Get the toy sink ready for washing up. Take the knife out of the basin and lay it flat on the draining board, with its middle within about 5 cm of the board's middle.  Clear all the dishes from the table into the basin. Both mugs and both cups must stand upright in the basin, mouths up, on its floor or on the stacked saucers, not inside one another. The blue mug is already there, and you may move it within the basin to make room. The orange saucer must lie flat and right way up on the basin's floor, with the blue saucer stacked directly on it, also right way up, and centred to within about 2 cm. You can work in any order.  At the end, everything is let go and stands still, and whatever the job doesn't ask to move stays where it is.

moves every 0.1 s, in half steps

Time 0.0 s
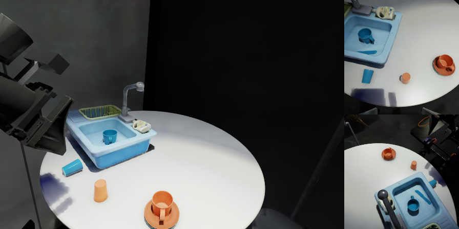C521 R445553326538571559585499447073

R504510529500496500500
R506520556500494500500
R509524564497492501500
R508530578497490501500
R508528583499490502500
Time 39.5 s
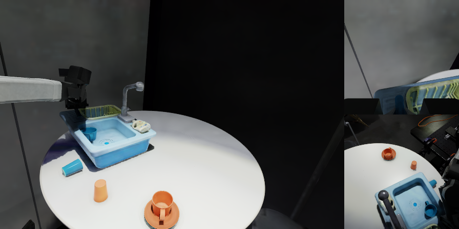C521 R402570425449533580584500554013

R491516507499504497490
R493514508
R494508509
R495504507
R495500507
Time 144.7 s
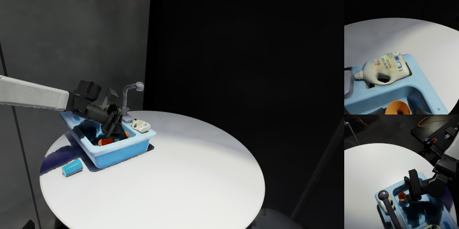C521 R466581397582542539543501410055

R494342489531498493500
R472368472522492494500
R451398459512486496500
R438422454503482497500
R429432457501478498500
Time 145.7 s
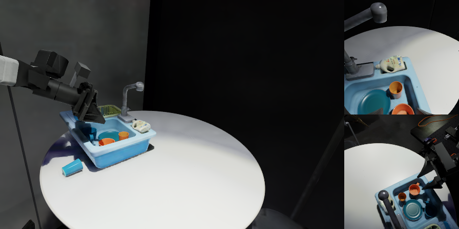C521 R448561382575542551555502417054

R432486437493476508500
R447480454495480507500
R451492459497478507500
R453510460498478510500
R447532449495474513500
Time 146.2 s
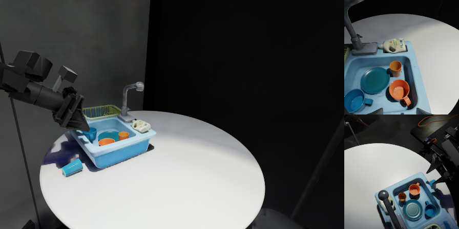C521 R439566371567551555564499423054

R449542461497474514500
R458540475503474514500
R466534487508476514500
R475514497511480511500
R484502507512484507500
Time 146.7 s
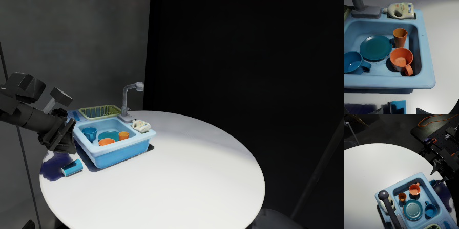C521 R431582364555562556572499431054

R490492513515486506500
R494494510516488504500
R498500506513490505500
R500500504511492504500
R502494507512492503500
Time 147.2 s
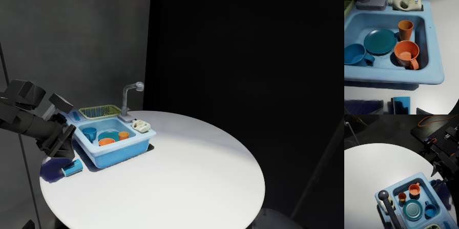C521 R430586364550563560575502434054

R501492509510494502500
R502496507508494501500
R502500505508494501500
R503504503507494503500
R504504501506494502500
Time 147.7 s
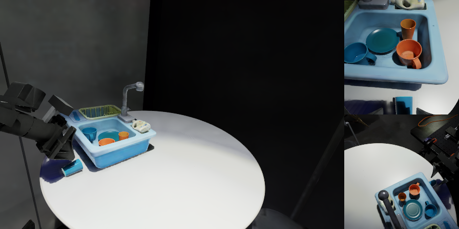C521 R429588364548562561576504436054

R505498504506496500500
R505494504506496500500
R503494503504496500500
R504496501
R504496501
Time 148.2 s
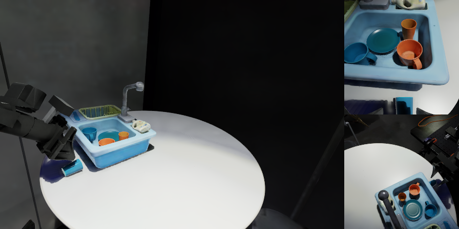C521 R429588364548562562577505436054

R504496501
R502494501
R501492503
R499490502
R502492501
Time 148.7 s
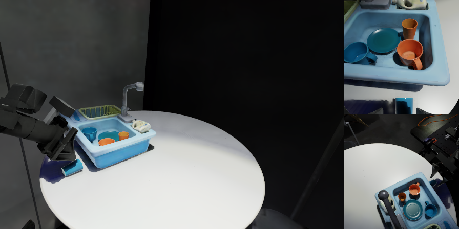C521 R430588364547562563578506437054

R500492500
R500494500
R500494500
R500494500
R500494500
R500494500
R500494500
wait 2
